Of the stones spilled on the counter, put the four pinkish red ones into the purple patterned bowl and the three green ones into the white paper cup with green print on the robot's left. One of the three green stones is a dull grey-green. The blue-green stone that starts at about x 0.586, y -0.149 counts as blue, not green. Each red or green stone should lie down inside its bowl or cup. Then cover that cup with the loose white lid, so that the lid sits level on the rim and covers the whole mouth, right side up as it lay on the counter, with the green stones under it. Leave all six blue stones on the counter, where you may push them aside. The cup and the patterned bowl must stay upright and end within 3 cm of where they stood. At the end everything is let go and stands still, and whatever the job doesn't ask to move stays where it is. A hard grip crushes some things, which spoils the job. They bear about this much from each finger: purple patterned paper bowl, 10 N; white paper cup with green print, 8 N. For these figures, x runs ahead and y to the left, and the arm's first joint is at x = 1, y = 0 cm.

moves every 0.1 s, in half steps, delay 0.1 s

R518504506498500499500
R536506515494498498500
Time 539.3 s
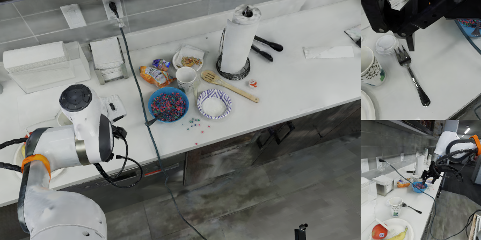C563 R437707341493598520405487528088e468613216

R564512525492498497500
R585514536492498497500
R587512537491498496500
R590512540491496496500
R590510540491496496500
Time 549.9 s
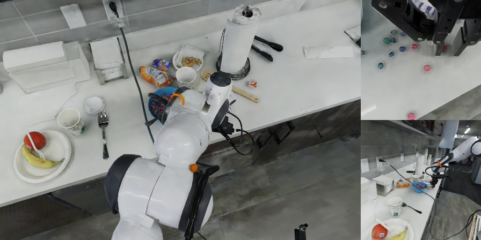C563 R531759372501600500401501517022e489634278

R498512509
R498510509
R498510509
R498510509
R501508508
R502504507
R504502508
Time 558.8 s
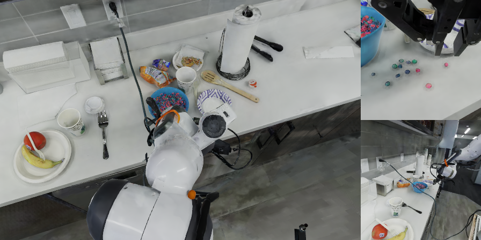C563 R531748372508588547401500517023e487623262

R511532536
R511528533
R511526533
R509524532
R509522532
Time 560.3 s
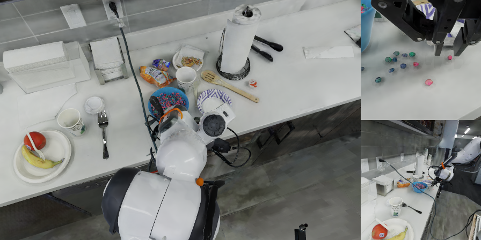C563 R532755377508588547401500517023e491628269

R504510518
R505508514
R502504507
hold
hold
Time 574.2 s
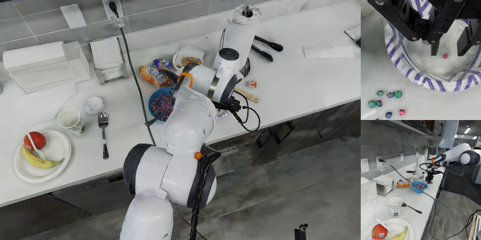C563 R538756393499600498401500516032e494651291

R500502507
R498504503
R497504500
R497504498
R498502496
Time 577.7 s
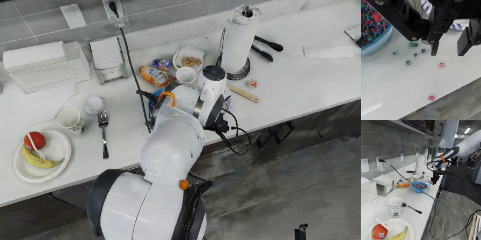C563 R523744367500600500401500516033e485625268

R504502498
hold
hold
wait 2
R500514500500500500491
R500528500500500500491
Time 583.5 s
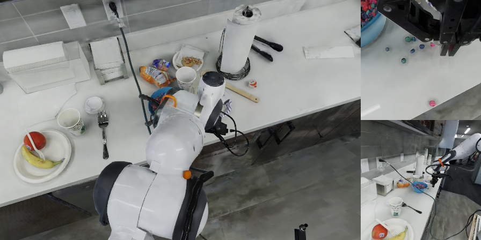C563 R525751370500600501401499515008e486630273

R546438569498490499493
R545472576497488500493
R546494582496488499493
R546498589496488499493
R541494585497488500493
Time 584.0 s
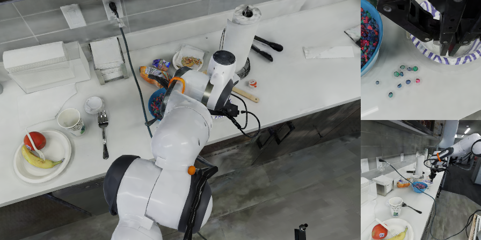C563 R533743383500600501400500509008e489635278

R539498579497488500493
R533502569497488500493
R527502560497488500493
R516496542497492500493
R510498527497492500493
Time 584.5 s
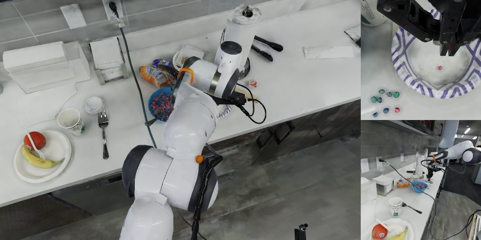C563 R539747396500600501400500502008e494648288

R504498518497492500493
R502498511497492500493
R500496507497492500493
R498492506497492500493
R498490503498492499493
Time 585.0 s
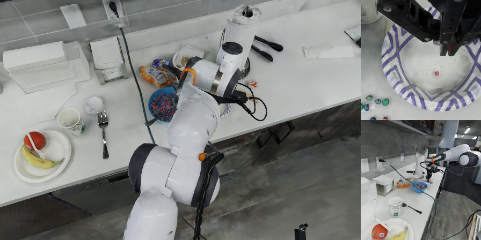C563 R541752399499600501400499498008e496654292

R497488500498490499493
R497490500498490499493
R497488500498490499493
R499484502500494497493
R500478503
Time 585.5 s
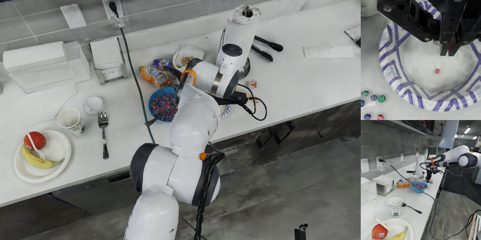C563 R541755399499600500400499494008e497656293

R499474504
R499472504
R499472504
R499476502
R497482498
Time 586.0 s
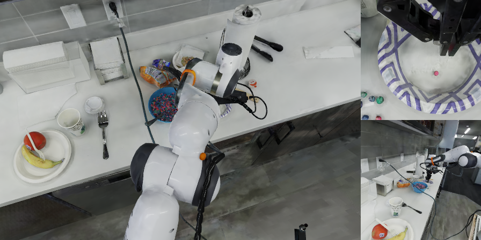C563 R541754400500600500400500492008e497656293

R496488492
R494492491
R496494489
R494498491
R496500492
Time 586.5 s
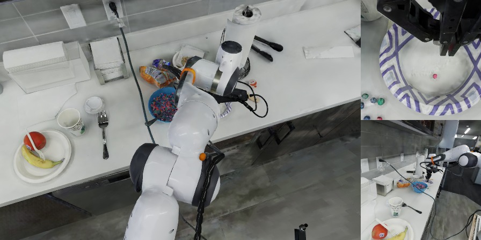C563 R541752400500600500400500492008e496656293

R498502493
R496502495
R498502496
hold
hold
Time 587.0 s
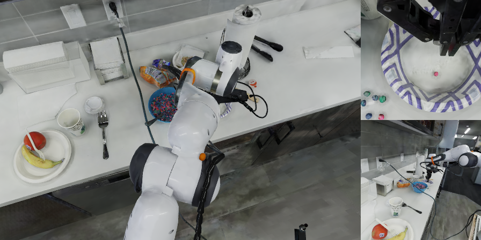C563 R541752399500600500400500492008e496655292

hold
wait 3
R500512503
R500522503
R502526504
R504526505
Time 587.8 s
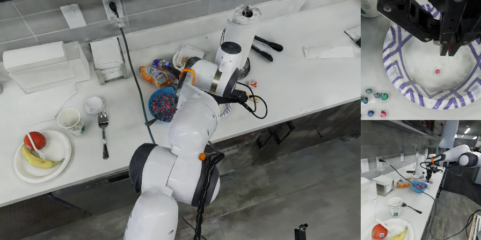C563 R540753398500600499400499492008e496655292

R506520509503500500525
R506516512504500498525
R506512515506500499524
R506512515506500499515
R506510515503500500506
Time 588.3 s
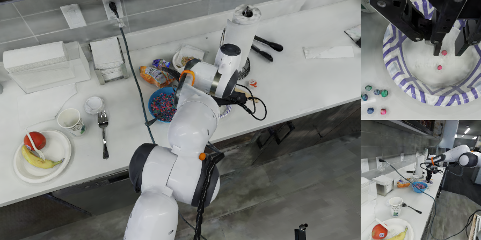C563 R540755397499600498400499492029e496655292

R505510514
R506510512
R506508512
R504506511
R503502510
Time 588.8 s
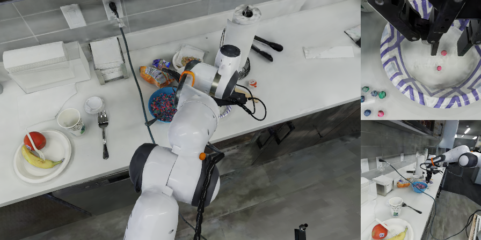C563 R540756398500600499400500492033e496655292

R504498508
R504498505
R498482496
R494468485
R483442465499496502500
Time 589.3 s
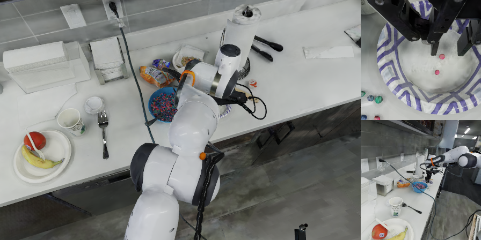C563 R541756400500600500400500492033e496656293

R473420445499492502500
R458424416498490503500
R447438391496488502500
R442458380496488502500
R441478371497486500500
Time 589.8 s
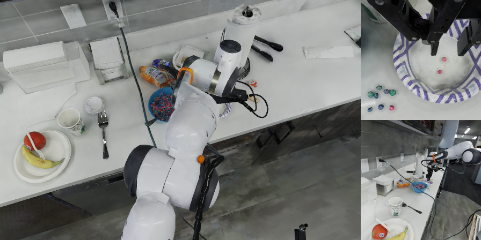C563 R538746395500600501401500489033e494647287

R439490367497486500500
R441496369498486499500
R441496369498486499500
R439494367498486499500
R447492381498488499500
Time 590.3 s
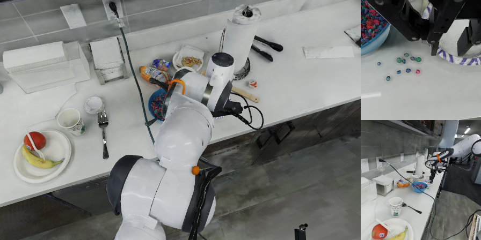C563 R530745379499600500401499483033e490633276

R450490386500486497500
R456490395501486498500
R459492405501488498500
R469492422501490498500
R471492431501490498500
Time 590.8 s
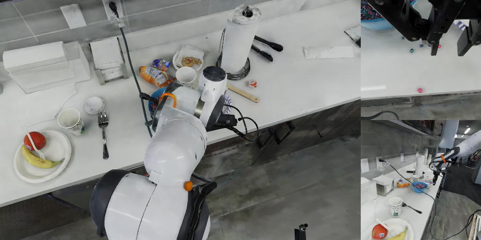C563 R523745366499600500403499478033e486625267

R477494438501490498500
R477494440501490498500
R479494444501492498500
R480494450501492498500
R481494451501490498500
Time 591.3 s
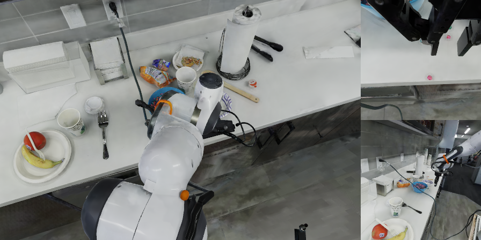C563 R520745360499600500403499474033e484622262

R483494452501490498500
R483494452500488497500
R483494455500490497500
R486494462501492498500
R488494466
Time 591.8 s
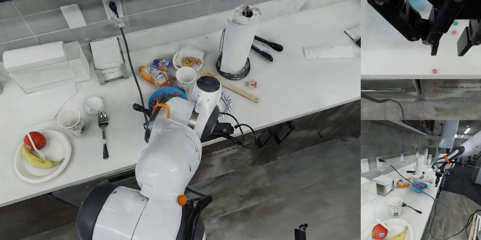C563 R519745357499600499404499471033e484621260

R491494468
R491494471
R491494471
R493496472
R494498478
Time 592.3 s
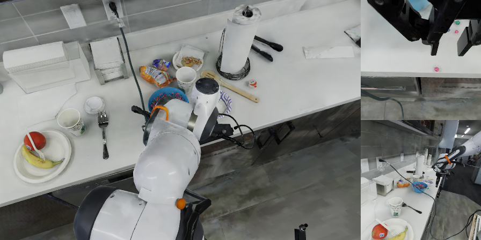C563 R518744356499600500405499469033e483620258

R496500485
R499502494
hold
R503504502
R504504505
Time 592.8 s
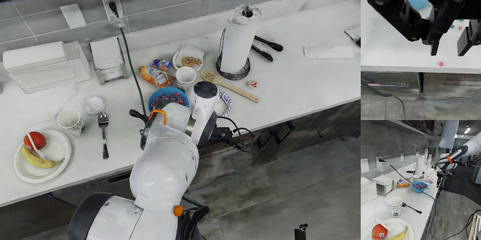C563 R517743353499600500405500468033e482619255

R504504505
R502504504
R502504504
R502504504
R502504504
R502502504
R502502504
R501500506
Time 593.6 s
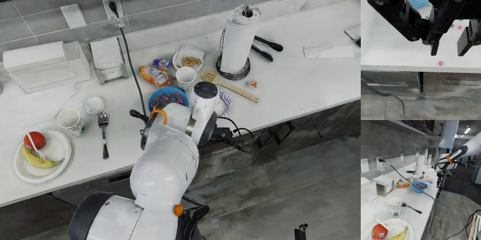C563 R517744353499600500405500468033e482619256

R501498506
R501498506
R502498504
hold
hold
hold
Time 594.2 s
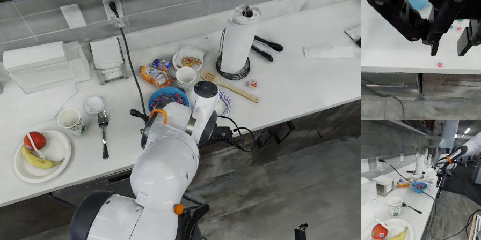C563 R517744353500600501405500468033e482619256

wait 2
R500512497498500499492
R498526496498500499492
R498540496500500500494
R497550498
R497552498
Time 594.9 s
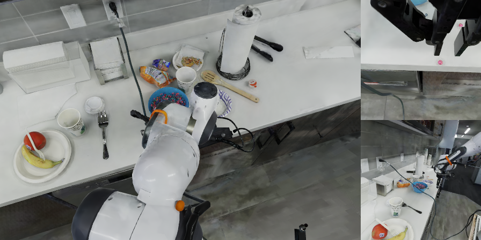C563 R517747353500600499405500468024e483620258

R495550496
R496544495
R495536494
R495526494
R495522494
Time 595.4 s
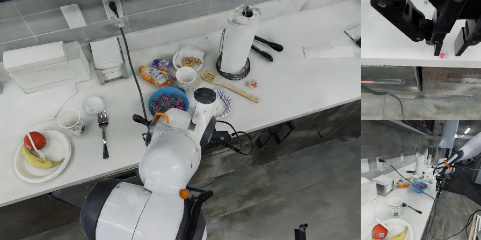C563 R518755354500600499405499468025e484622262

R495520494
R495516494
R493516492
R493514492
R493514492
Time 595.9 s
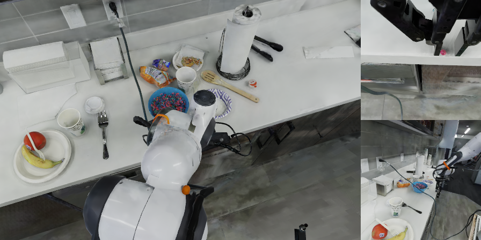C563 R518758354500600499405500468025e485624264

R493514492
R493512492
R493510492
R493506492
R493504492
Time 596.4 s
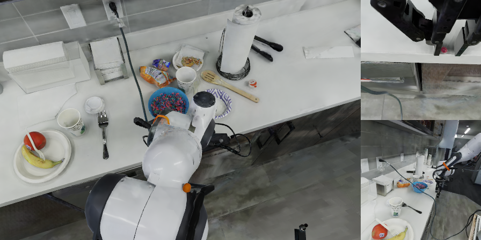C563 R518760354500600499405500468025e485624265

R493504492
R493504492
R493504492502502501476
R493504492502502501476
R493504492500502500478
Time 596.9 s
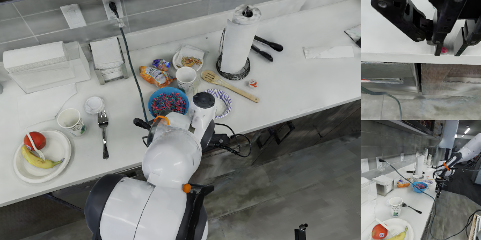C563 R518760354500600500405500468019e485624265

R496504495499502502487
R499504494499502502493
R499504494499502502493
R499504494499502502493
R499504494
R499504494
R499504494
R499504494
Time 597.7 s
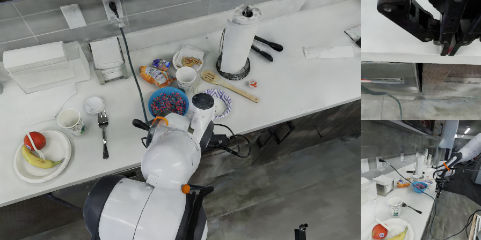C563 R517760353500600501405500468007e485623264

R499504494
R499504494
R499504494
R499504494
R499504494
R499504494
R499504494
R499504494
R499504494
R499504494
R499504494
R499504494
R499504494
R499484494
R498466496
R500426497
R501388498
R511378526
R522382551500498500493
R527404567
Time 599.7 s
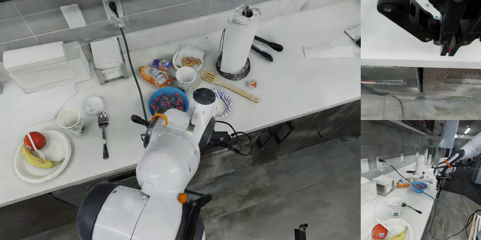C563 R517751354500600501405500468007e484621260

R535438583497494500493
R540464594497490500493
R547484605497486500493
R540494587496488502493
R540496590496486502493
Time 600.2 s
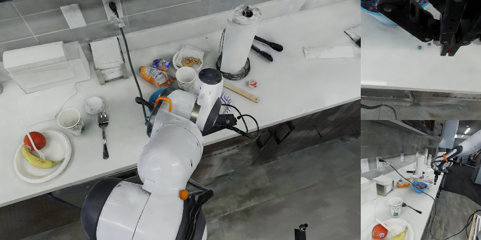C563 R522742366500600502406501465007e485623264

R541492595496486502493
R543486607497484500493
R535484591497488500493
R535486593497486500493
R538486596497484500493
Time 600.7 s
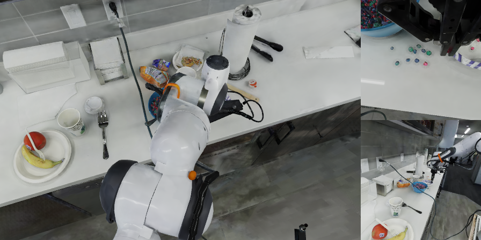C563 R528743379500600501409501459007e489632275

R542484604497484500493
R542494604497482500493
R542504598497482500493
R537510587497482500493
R529504564497486500493
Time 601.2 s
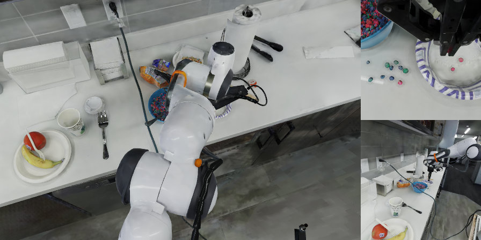C563 R533745393500600501412500452007e493642284

R523508550497488500493
R518508536498488499493
R514506528498486499493
R512504524498488499493
R512500521498488499493
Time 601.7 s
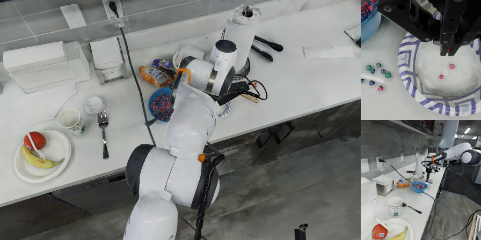C563 R535750399499600501415499447007e495651290

R511498518498488499493
R511498516500486497493
R512500514500486497493
R512498514500486497493
R512494514500488497493
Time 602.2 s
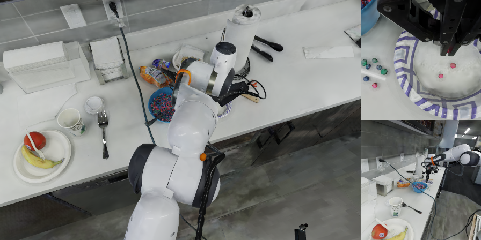C563 R535754399498600500418498442007e496654291

R512488517501492496493
R512484517501494496493
R512482517501494496493
R512482517502494497493
R512482517
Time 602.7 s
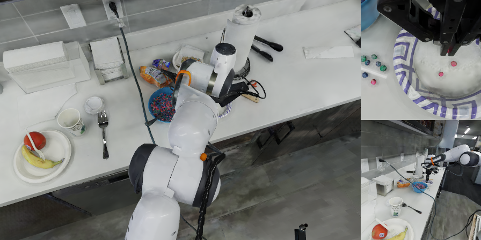C563 R535755399498600499420498440007e496654292

R509484514
R507490510
R502496504
R498500499
hold
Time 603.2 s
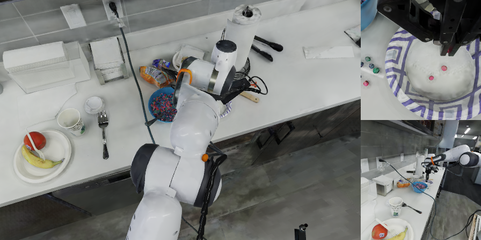C563 R537752402500600501421501439007e497655292

R498500496
hold
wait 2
R500508497
R500518497
R501522498
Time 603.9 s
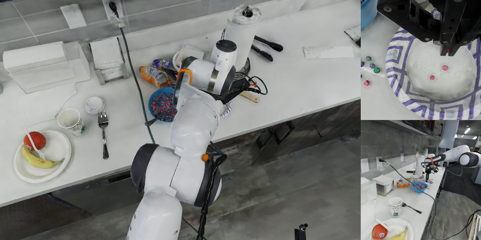C563 R537753402499600500421500439007e497656292

R500524500
R502518501500502500525
R502512504501502498525
R504506505501502498525
R502502507501500498516
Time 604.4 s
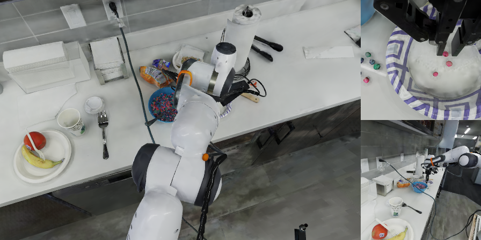C563 R536756401499600499421498439021e498657293

R502502507504502498507
R501502506
R502502504
R502502504
R500502503
hold
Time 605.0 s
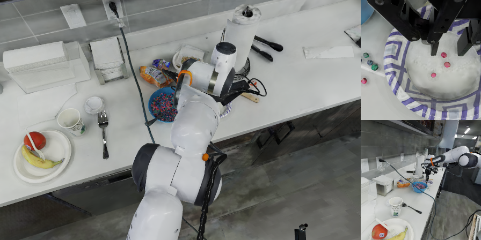C563 R537756402499600500421499439033e498657293

hold
R498502496
R496484492498498499500
R494464488
R484436471498488499500
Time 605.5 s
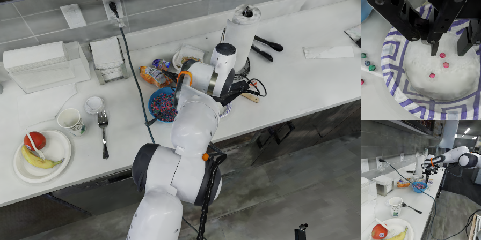C563 R537756402500600501421500439033e497656292

R475412454497482500500
R461420426497476500500
R450438403496476502500
R450460400496478502500
R452480400496478502500
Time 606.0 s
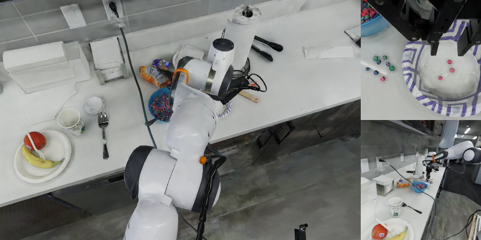C563 R533746396500600501426501433033e495647287

R458488406499476502500
R463492415499478502500
R475490436500484500500
R481488446500484500500
R482486454500484500500
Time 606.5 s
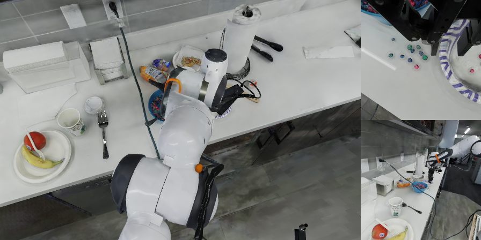C563 R526746384500600500433500426033e492636279

R484488458502484501500
R486486462502484501500
R489486467502486501500
R490486470500484500500
R490486473500484500500
